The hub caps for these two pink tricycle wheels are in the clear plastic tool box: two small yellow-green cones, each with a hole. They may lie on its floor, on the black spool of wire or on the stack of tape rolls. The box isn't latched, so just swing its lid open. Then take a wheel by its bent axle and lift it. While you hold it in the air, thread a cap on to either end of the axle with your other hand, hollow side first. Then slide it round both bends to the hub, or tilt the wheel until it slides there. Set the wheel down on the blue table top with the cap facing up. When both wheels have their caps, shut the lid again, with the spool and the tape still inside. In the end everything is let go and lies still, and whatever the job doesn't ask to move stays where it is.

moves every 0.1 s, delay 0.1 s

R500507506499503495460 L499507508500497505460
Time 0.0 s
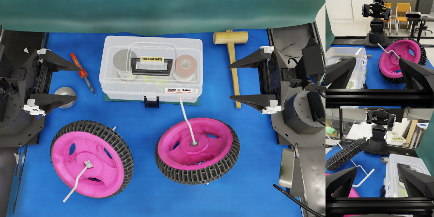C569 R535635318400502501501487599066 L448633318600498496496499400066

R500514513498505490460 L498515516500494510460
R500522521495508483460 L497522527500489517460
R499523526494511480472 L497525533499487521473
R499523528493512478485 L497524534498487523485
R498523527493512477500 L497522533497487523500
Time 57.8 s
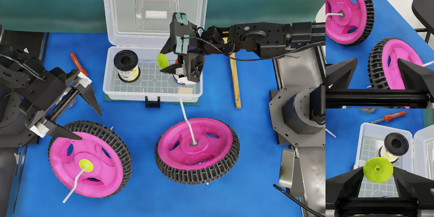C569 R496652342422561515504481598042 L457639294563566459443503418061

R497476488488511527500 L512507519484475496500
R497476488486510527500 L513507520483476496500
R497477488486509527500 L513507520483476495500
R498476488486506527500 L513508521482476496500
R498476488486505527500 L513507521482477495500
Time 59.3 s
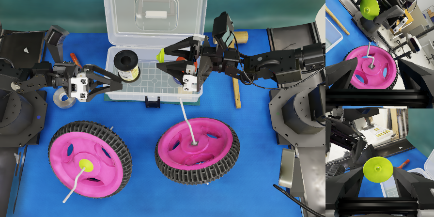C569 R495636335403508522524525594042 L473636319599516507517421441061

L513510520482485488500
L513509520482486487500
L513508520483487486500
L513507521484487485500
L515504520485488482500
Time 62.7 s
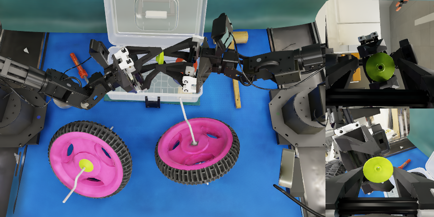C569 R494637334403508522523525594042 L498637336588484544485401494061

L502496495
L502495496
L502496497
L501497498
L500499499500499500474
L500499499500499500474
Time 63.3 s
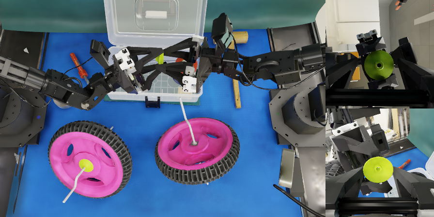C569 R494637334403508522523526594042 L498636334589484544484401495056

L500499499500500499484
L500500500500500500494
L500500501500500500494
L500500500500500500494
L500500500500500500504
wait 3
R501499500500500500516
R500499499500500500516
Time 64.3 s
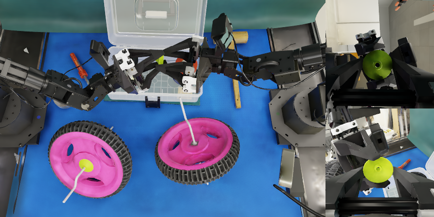C569 R494637334403509522523526594044 L498635334588483544484401495042

R500499500500500501511
hold
hold
hold
hold
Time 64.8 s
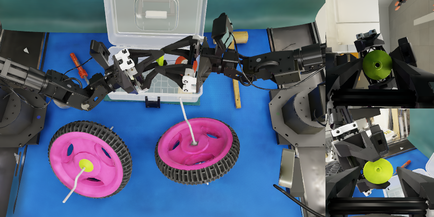C569 R494636334403508522523526594056 L498635334588483544484401495042

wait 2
R513499497 L486503502
R526498495500500499500 L472505505
R527500487492497493483 L468500501506505508500
R521505481484493486483 L472494497511509516500
R515509478480493481490 L478491495516512520500
R511509478481495478500 L482493493518513521500
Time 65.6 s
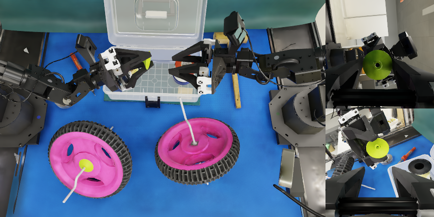C569 R503637330403520516522536591041 L490635333593490536495401487042

R509506478483498477500 L485494492520513521500
R509506476483500476500 L486496492521513521500
R509506477489503474500 L487496492522514519500
R509505478492505473500 L488493493522514518500
R509506479495508473500 L489490493523514516500
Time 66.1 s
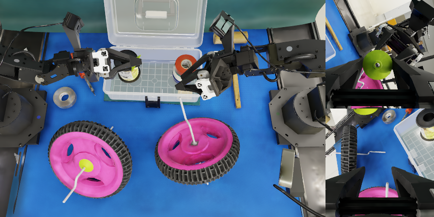C569 R507641319417556505539550577040 L483633329598512516518412456042

R508507480497510473500 L489489493523514516500
R508507481501513473500 L490489494523514515500
R508506481504515475500 L491489495523514515500
R508505482508517477500 L491489494522515515500
R508505483510519479500 L490488494520515514500
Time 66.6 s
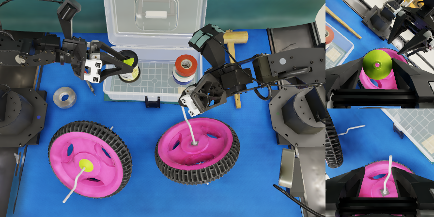C569 R511644310447583516570532564040 L478629326594534502523441422042

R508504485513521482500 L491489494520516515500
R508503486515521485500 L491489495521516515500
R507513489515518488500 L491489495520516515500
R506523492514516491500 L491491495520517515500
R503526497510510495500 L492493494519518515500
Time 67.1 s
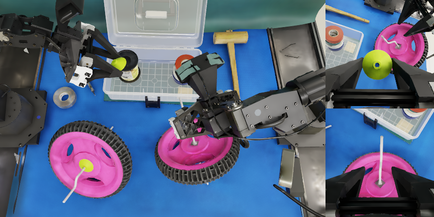C569 R514648303478588542591503541040 L473625323583555494510475404042

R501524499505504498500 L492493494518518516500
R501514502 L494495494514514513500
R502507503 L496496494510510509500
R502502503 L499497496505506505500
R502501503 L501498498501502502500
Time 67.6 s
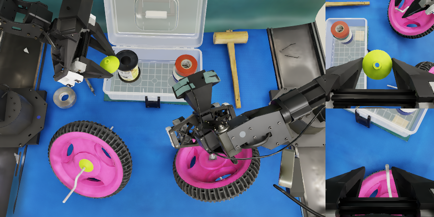C569 R514655301482586548593499536040 L470623322570571492491499400042

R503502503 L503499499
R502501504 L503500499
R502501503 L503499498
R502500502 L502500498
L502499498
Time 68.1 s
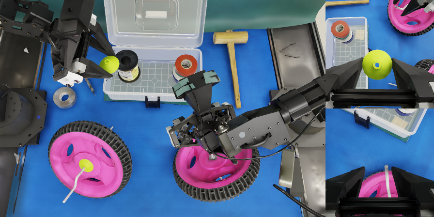C569 R514656302482586549593499536040 L470622322569572492489500401042

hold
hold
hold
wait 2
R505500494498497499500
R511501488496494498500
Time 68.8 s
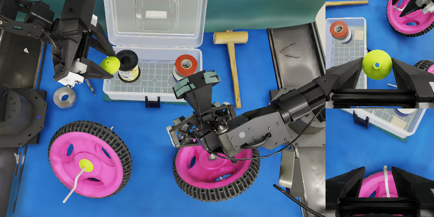C569 R515656302483586549593498536040 L470622321569572492489499401042

R518501480493490497500
R523500474490487497500
R520499477491489498500
R515499482493492498500
R508499490496496499500
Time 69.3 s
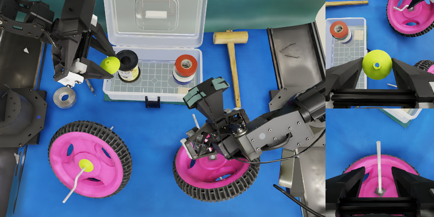C569 R522657294481590538588498548040 L470622321569572492489499401042

R504499495497498499500
R501499497
R501498498
R500498499
R500498499
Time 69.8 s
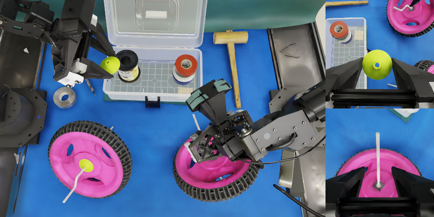C569 R524657293482592536587498550040 L470622321569572492489499401042

hold
hold
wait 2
R502508496
R505516491499499500500
R508526485498500499500
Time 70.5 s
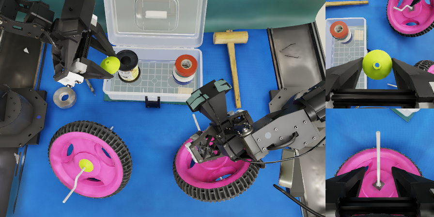C569 R524658292481592535586499551040 L470622321569572492489499401042

R511534482497500498500
R508537486
R504536493
R502528497
R501521499
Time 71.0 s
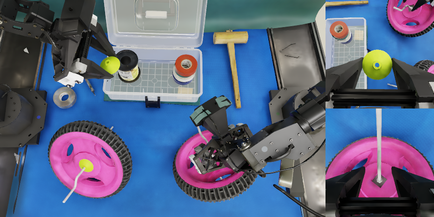C569 R527670287482593531586500551040 L470622321569572492489499401042

R501513500
R501509500
R501506500
R501505500
R501505500
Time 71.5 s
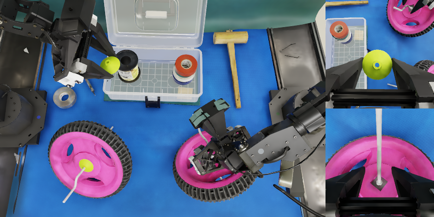C569 R527673287482593531586500551040 L470622321569572492489499401042

R501505500
R500503500501500499460
R500502500501500499460
R500501499500500500473
R500500499500500500493
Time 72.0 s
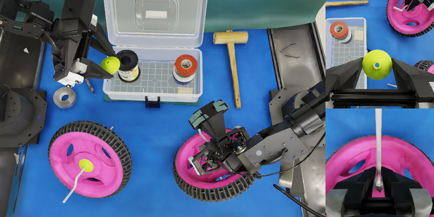C569 R527674287483593532586499551005 L470622321569572492489499401042

hold
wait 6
R498495505501495503497
R496491511503491505497
R494483520505485509497
R492477527507482512497
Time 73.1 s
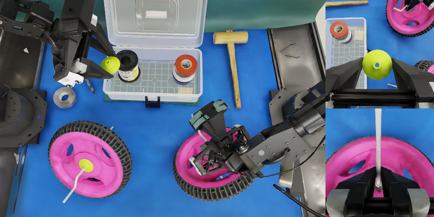C569 R527674289478592533582499557003 L470622321569572492489499401042

R491472530507481514497 L510499498
R491471531507481514497 L520498496
R492471529507481514497 L534498492
R494472525507481514497 L543497490
R496473519507481514497 L547496489
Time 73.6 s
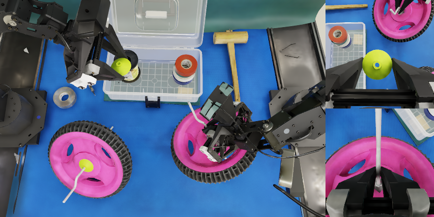C569 R525665299454583532561504579003 L478622319568572492490498401042

R498473515507480514497 L548496490
R501473510507480513497 L549496489
R503473507507480513497 L548496489
R504474504507480514497 L547494489501501500500
R504473503507480514497 L547494490
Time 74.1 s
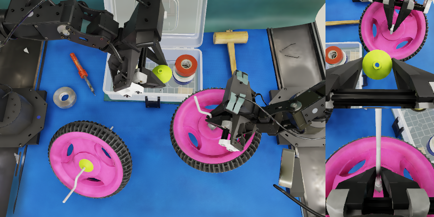C569 R525655302431570521532503595003 L500621314568573491489498401042

R503479503506485511497 L536494492
R502483503504489509497 L526494494
R500490503502495505497 L512493498
R499493504501498503497 L504494500
R498496505 L499494500
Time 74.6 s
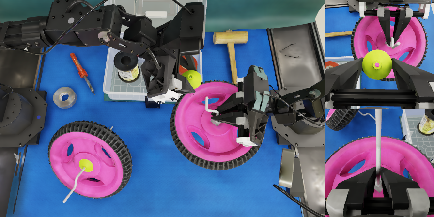C569 R527649302421560511514500599003 L513621311568573491488499401042

R498496505 L499495500
R498497505 L499494500
R498496504 L499494501
R499497503 L499495501
R499498501 L498497500
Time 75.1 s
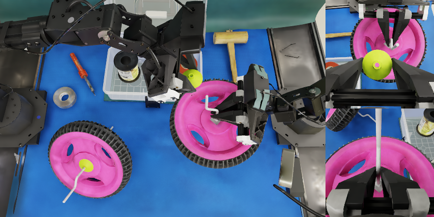C569 R526649303420559511514499599003 L513621311568573491489499401042

L499497500
L499497500
L499497500
L499497500
L499497499
L499497500
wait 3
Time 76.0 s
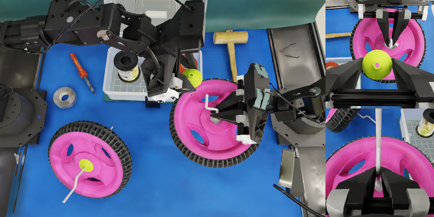C569 R526648303420559511514499599003 L513620312568573492489499401042

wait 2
L504500494
L508499489
L515501481
L521508476
L520515479
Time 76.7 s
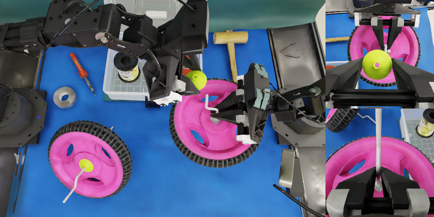C569 R526648303420559512514499599003 L516616307570571491489499401042

L516519484
L511520493
L508518498
L506515500
L505516501
